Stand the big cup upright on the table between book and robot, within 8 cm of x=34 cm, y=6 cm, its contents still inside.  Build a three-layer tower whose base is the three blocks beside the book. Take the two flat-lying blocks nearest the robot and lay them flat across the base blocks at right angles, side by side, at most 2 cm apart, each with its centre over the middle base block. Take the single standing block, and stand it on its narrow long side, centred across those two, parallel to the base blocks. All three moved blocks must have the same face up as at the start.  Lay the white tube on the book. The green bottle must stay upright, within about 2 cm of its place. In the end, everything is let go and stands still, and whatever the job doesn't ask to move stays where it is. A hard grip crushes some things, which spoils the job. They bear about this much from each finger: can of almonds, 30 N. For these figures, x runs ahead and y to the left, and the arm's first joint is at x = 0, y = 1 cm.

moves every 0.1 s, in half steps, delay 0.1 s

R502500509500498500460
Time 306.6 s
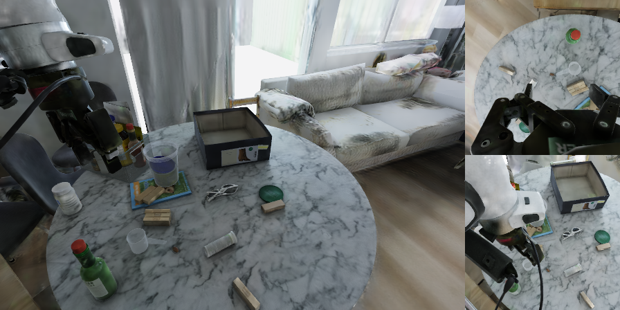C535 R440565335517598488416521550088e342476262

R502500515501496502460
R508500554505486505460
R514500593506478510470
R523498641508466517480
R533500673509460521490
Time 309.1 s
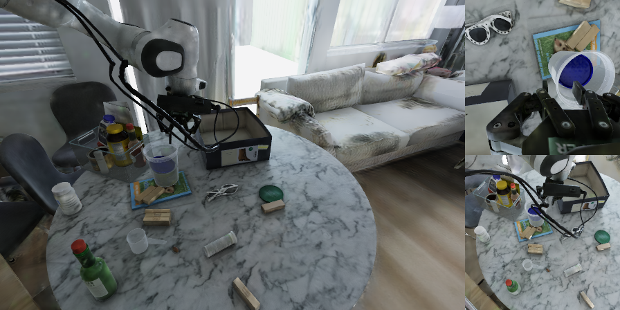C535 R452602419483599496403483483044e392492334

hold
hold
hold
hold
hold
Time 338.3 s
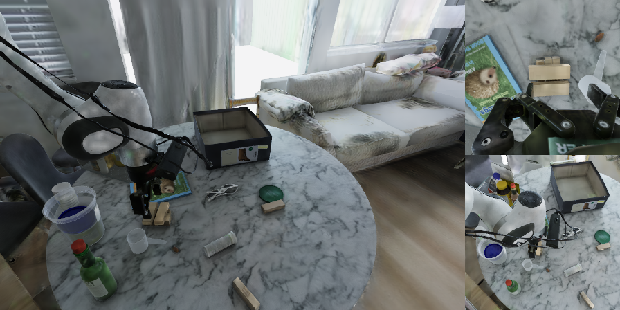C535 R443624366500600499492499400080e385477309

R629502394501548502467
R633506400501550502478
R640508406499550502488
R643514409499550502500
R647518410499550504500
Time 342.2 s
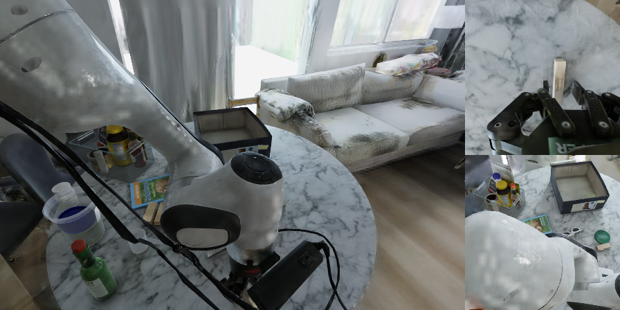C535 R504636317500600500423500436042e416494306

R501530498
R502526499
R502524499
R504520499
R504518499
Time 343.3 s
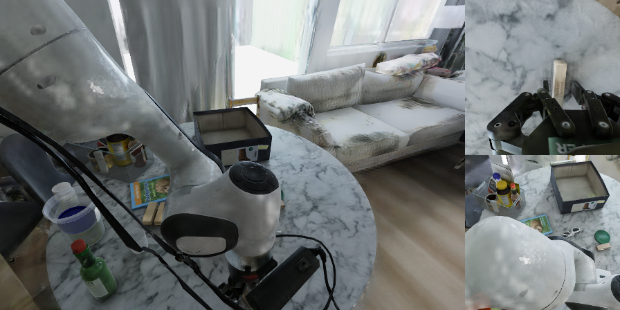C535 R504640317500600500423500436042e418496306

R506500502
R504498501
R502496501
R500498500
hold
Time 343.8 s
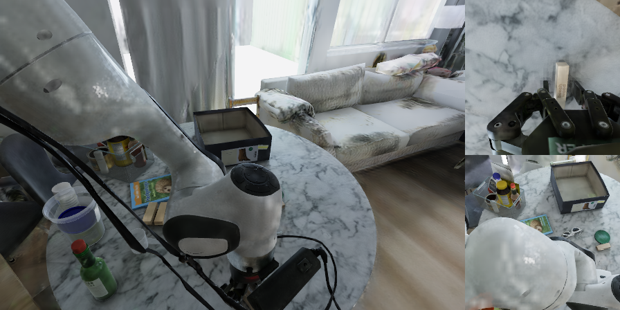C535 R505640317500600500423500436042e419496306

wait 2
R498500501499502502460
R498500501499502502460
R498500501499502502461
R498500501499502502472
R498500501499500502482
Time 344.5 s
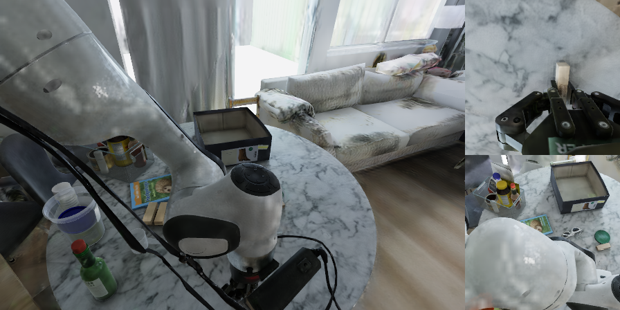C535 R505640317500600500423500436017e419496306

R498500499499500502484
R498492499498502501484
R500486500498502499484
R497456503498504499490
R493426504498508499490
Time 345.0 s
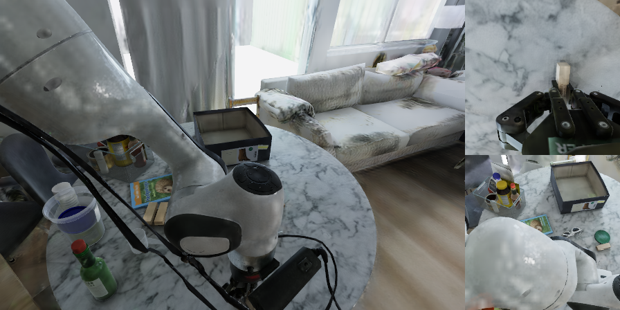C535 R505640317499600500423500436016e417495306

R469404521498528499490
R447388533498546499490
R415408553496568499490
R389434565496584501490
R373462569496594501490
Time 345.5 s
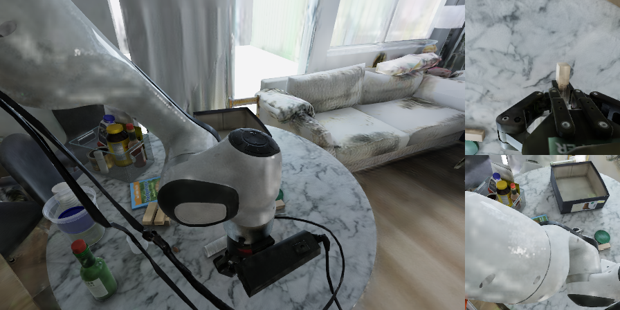C535 R501627324499600502410500457016e411489307

R369478568494600500490
R374484567494602498490
R381486565495604495490
R384486566495604495490
R387484564498604493490
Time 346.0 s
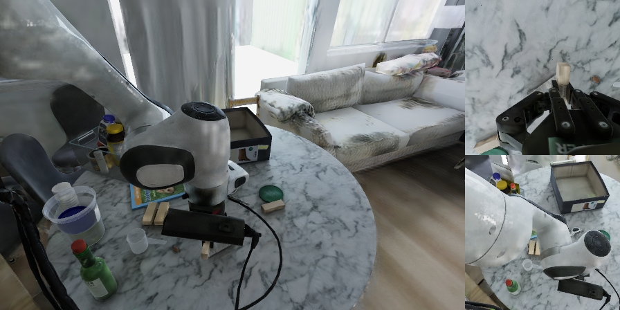C535 R480625341496600501402496519016e399483311

R387484564498604493490
R389484565498602493490
R389484565498602493490
R389484565500604494490
R391486563500604494490
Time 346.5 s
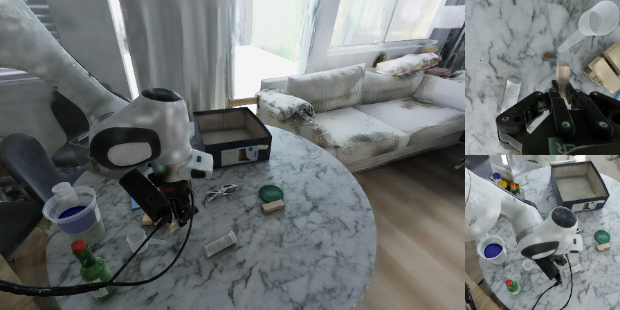C535 R461625357497600500434498575016e389479313

R391486563500602494490
R404494555500592494490
R417500546500582494490
R443512526502558494490
R464520509501538496490
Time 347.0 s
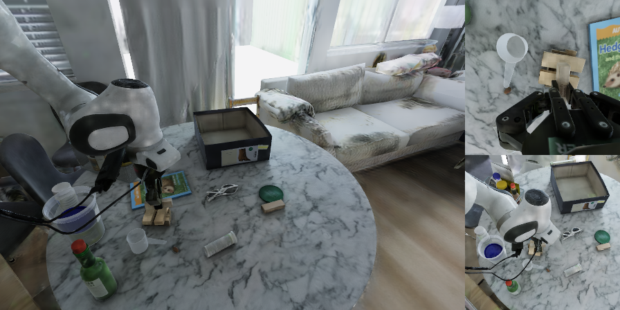C535 R442625372498600500491500600016e383478316

R483524495501520496490
R492528492501512496490
R494524492501506496490
R493518494
R493512496
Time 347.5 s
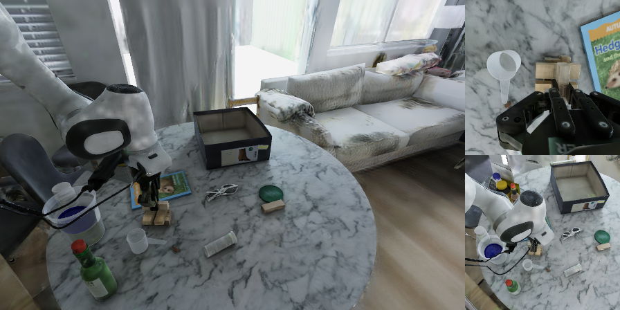C535 R441628372498600500498500600016e383479317

R492506498
R494504498
R492504498
R492502498
R494500498
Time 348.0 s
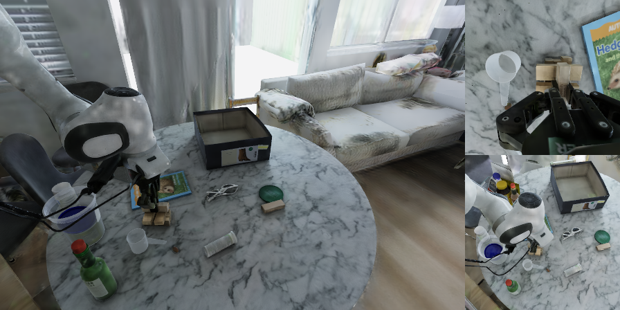C535 R440630372500600501499499600016e383479318

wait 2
R502496499
R502496499
R502496499
R502496499
R502496501
hold
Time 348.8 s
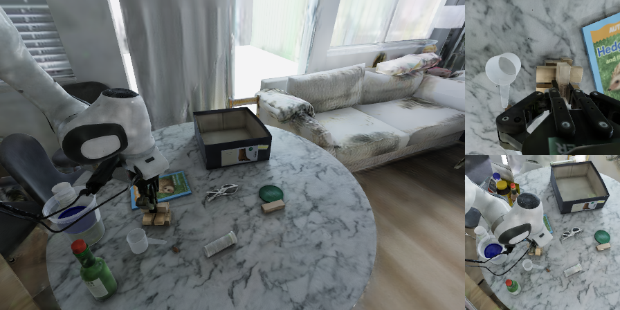C535 R440630371500600501499499600016e383479318

hold
hold
hold
hold
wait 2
R499500498500500500522
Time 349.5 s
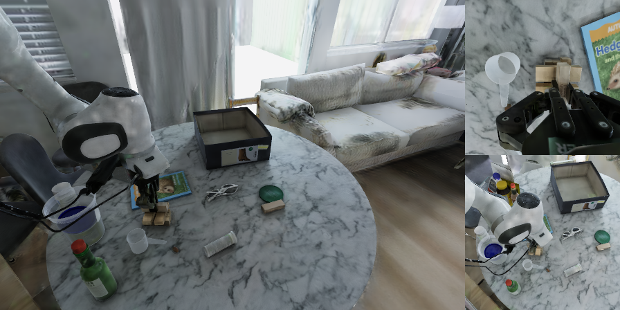C535 R440630372500600501499499600016e382479318

R499500498500500500522
R499500498500500500522
R499500498500500500513
R499492498
R498484499
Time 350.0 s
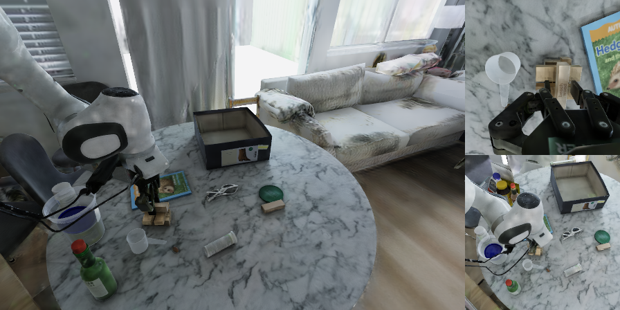C535 R440629372500600501499499600038e382479317

R499460498
R499438496
R521434483498492501500
R545438473498486501500
R590460452498474499520
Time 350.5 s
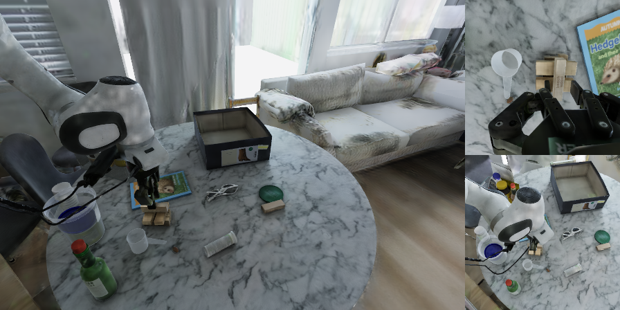C535 R441622371500600501498499600038e381477313

R628480434498462499520
R659500419496454499517
R675512415496450501508
R679540423496448501500
R679564429495446503500
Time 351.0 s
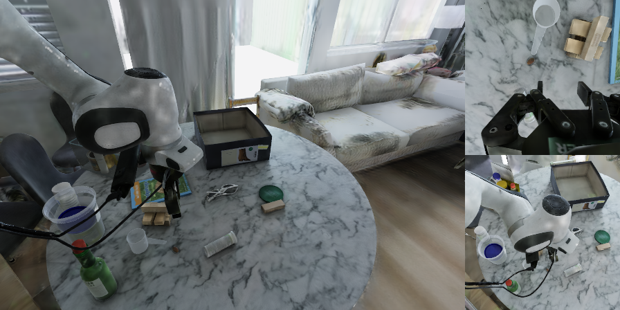C535 R466616356501600503473498596058e387478310

R654584445493454502500
R630596459495460503500
R585592484495474503500
R552582500497482503500
R530560510499490502500
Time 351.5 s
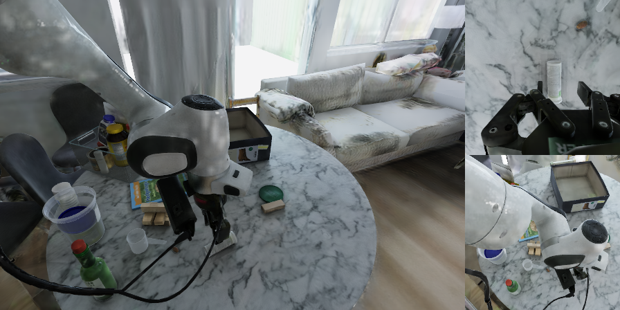C535 R486626346500600500454500589058e399485317

R521542514502494501500
R520528512
R519522507
R519520505
R518520503
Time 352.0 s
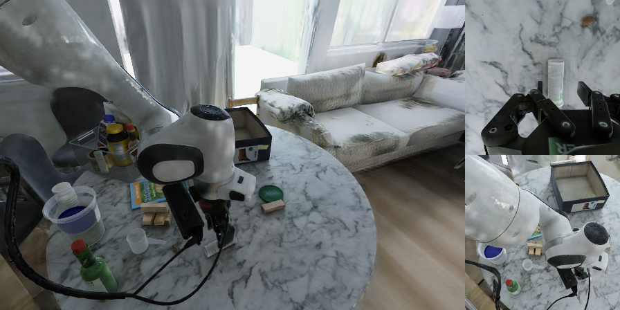C535 R487630348499600499452500588058e402489320

R516520502
R512516501
R506510502
R503502503
hold
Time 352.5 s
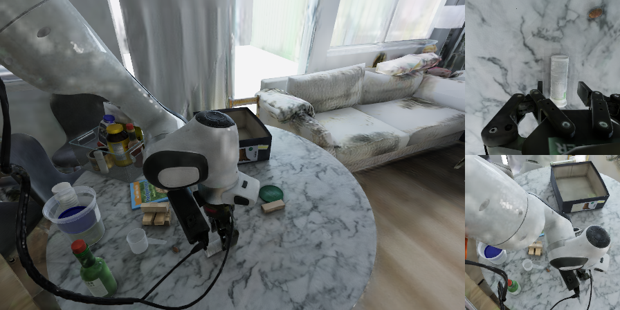C535 R489633348500600500451500587058e405491320

R498494501
R496496499
R496496499
R494496498
R494496498
R494496498
R494496498
R494496498
R494504498
R494514500500498500500
R494522500
R496530501
R498532499
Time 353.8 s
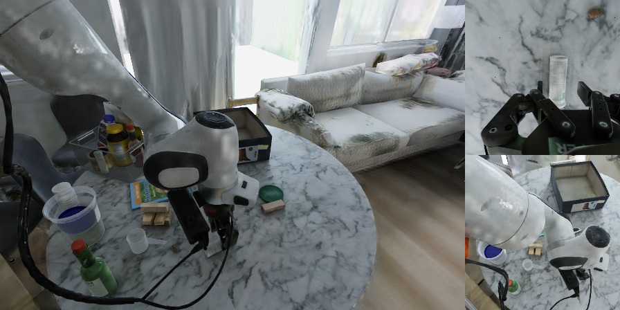C535 R489634348499600500451499587058e405491320

R502534499
R505534497
R507534498
R507532498
R509528498
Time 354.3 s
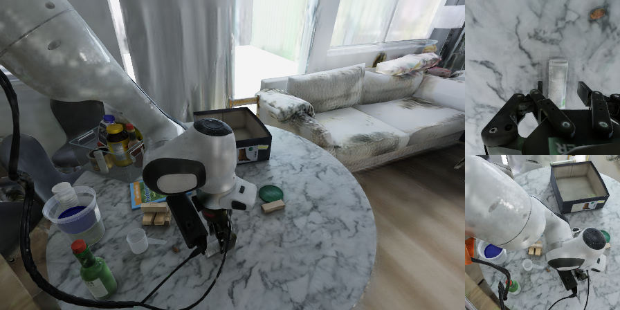C535 R488637348499600500451499587058e406492321

R508524500
R508518500
R510514501
R510512501
R510512501
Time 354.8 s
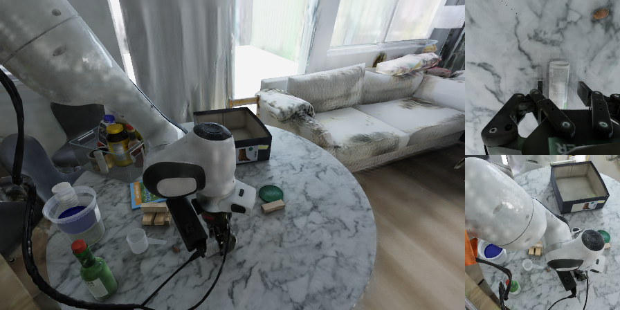C535 R487639348499600500450499587058e407493322

R508512500
R508510502
R506506502
R505502504
hold
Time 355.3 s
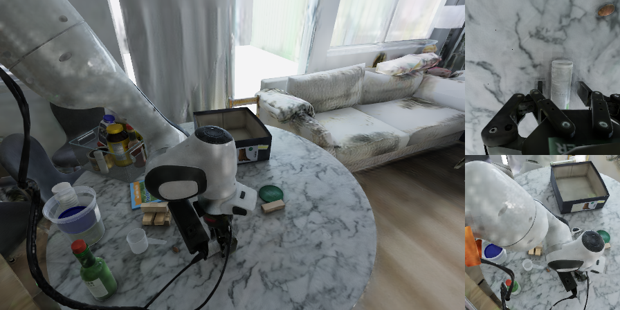C535 R489641348500600500450500587058e408495322

hold
hold
hold
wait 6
R496498499499500502460
R496498499499500502460
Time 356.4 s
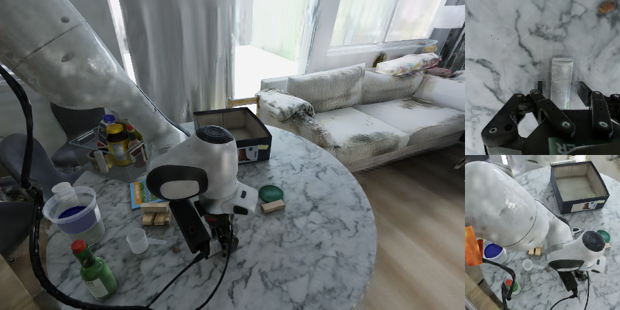C535 R489641348500600500450500587055e408495323

R496498499499500502460
R496498499499500502460
R498498499500500500465
R498498499500500500471
R498498499500500500472
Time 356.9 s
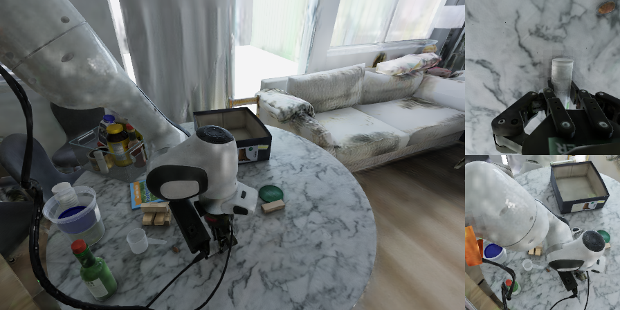C535 R489641348500600500450500587028e408495322

R498498499500500500472
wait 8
R498492499
R498484499
R493450504
R490418508498498499490
R464386532498492499490
R437366555498488499490
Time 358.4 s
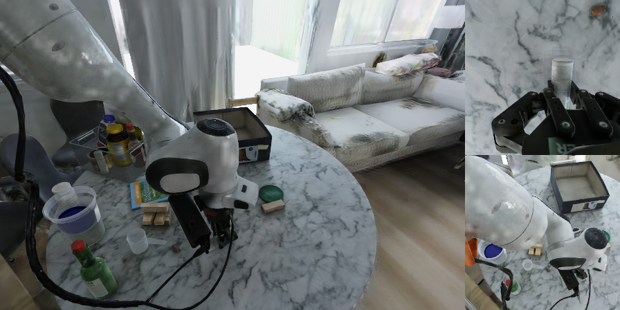C535 R489635350499600501449499586028e406492321

R403382587499482498490
R380406606497478497490
R367446613497476497490
R364478616497476497490
R369502615497476497490
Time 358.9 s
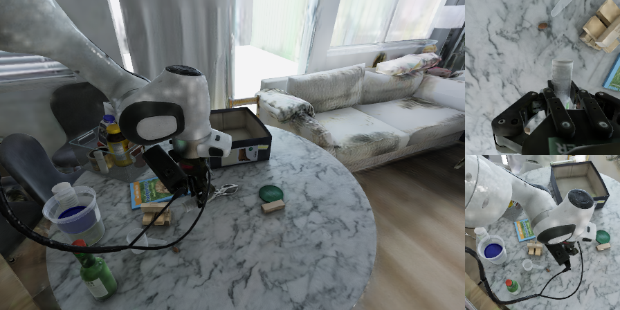C535 R471617368499600501437498577028e392482317

R375512615497474497490
R382534619497474495490
R387552623500474494490
R397576619500476494490
R406596615500478494490
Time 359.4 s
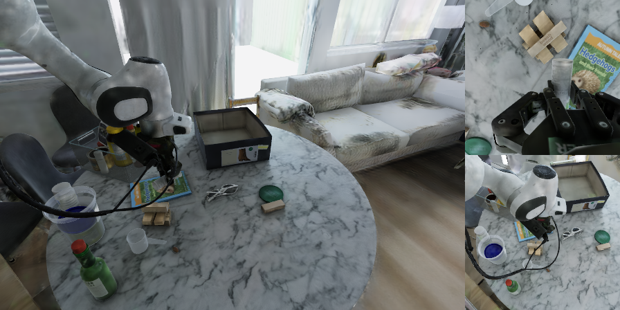C535 R442620393497600500422498563028e385482322

R435602592500484494490
R463598573500490494490
R494582550500496494490
R511566534500500494490
R518546526500502494490
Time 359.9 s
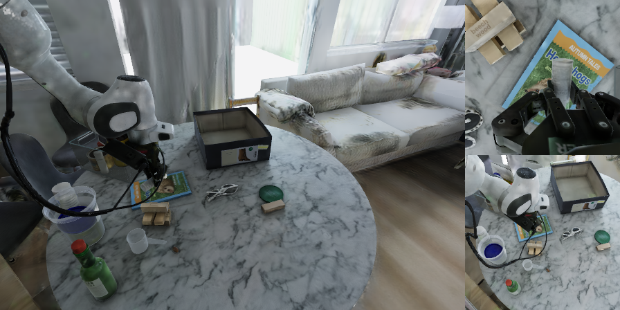C535 R431633402497600499417498556028e385487331

R516532523502502494490
R515522521502502494490
R513518520502502494490
R513516520502502494490
R514516518502502494490
R512516518502502494490
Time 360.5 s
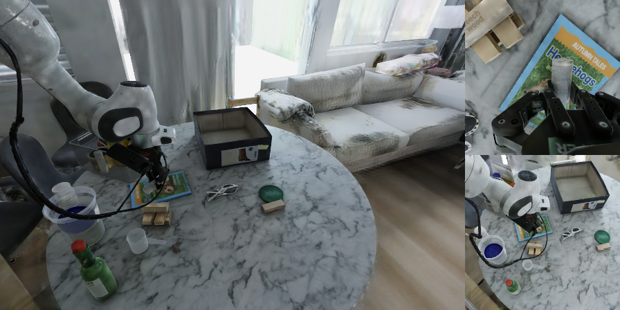C535 R432636403498600499417498556028e387490334

R510516515
R505514512
R502508507
R501502504
hold
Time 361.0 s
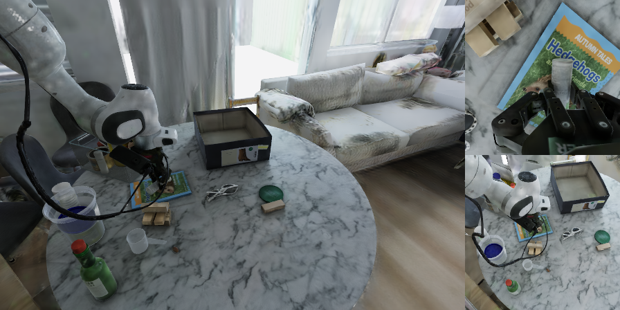C535 R433639406500600500417500556028e387492336

R501494498
R501496496
R500496494
R500496494
R499496496
R499496496
R497496495
R497496495
R497496497500500500526
R497496495500500500526
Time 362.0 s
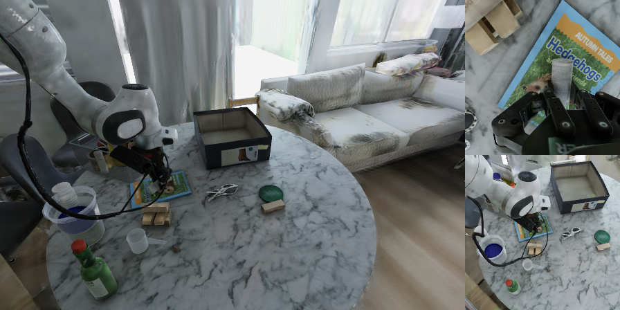C535 R433639406500600500417500556028e387492336

R497496495500500500526
R497496495500500500518
R497492495500500500508
R499488498
R499464498
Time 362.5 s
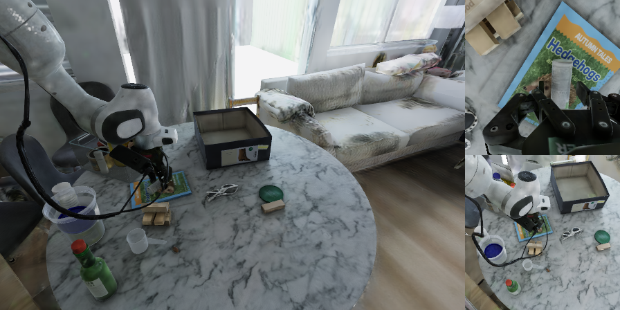C535 R433638406500600500417500556055e387491335

R499442498
R494406492
R490376485
R483364472
R475362462
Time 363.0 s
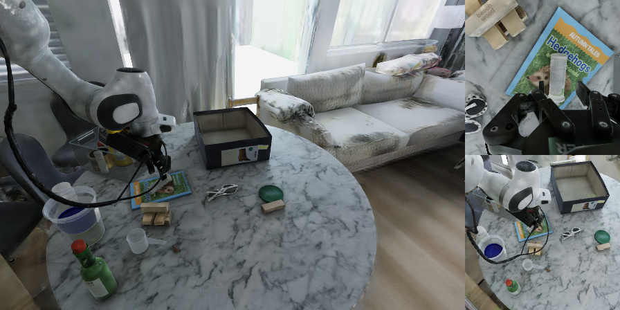C535 R434625406501600500417501556055e384486329

R475392462
R478420467
R484458477
R489484487
R494500492
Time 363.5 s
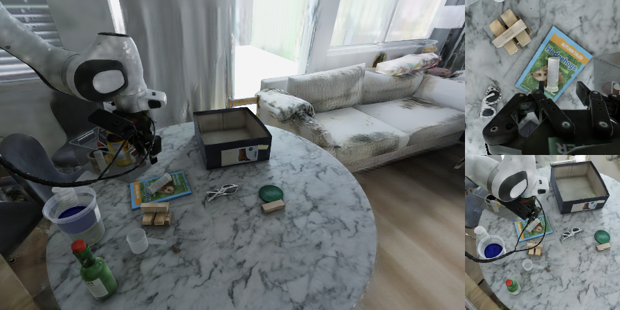C535 R431607401501600501417500556055e378477316

R497504497
hold
hold
hold
R503500503
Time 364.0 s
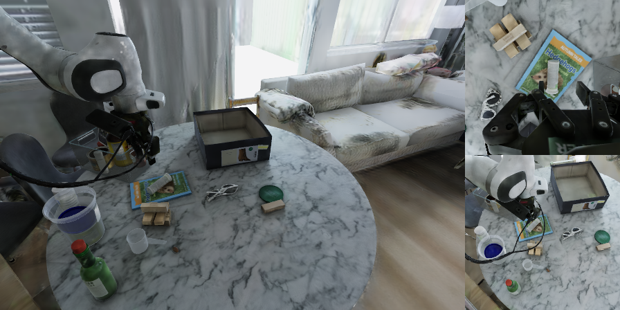C535 R430607400500600500417500556055e377477316

R503500503
R503500505
R503500505
R503500505
R503500505
R503502503
R501504502
R501504502
R502504501
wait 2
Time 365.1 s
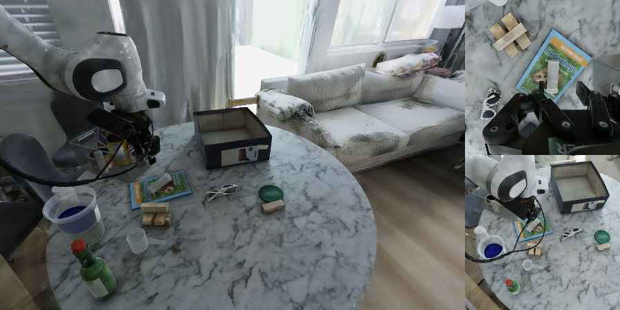C535 R430607401500600500417500556055e378477316

hold
hold
hold
hold
hold
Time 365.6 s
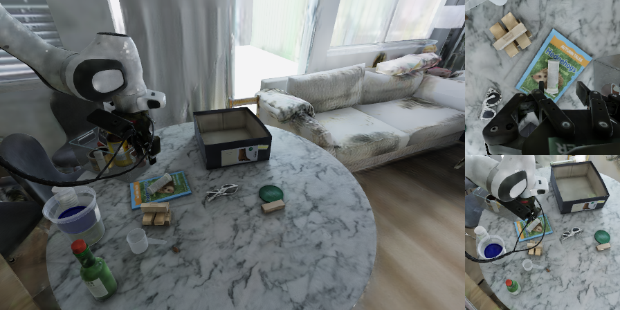C535 R430607401500600500417500556055e378477316

hold
hold
hold
hold
hold
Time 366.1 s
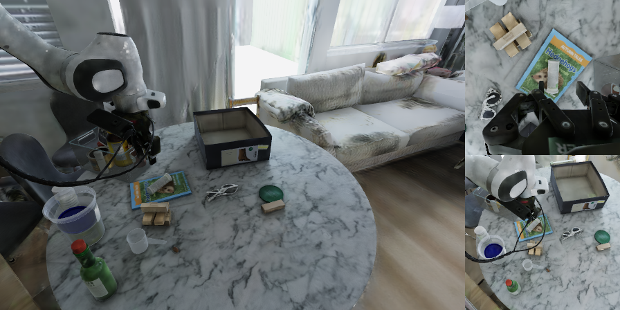C535 R430607401500600500417500556055e378477316

hold
hold
hold
hold
hold
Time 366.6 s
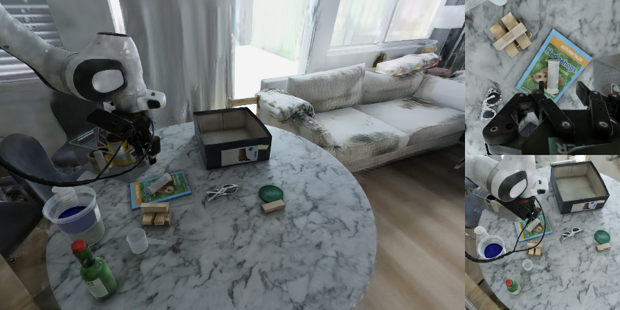C535 R430607401500600500417500556055e378477316

done
